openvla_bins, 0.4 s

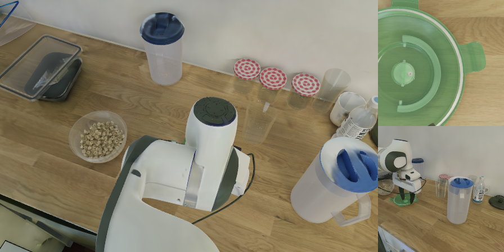R 21 157 760, -5 55 83, 92 34 -17, 68. Camera 806, 0 -54 -84

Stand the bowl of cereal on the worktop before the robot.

53 95 126 137 145 168 101
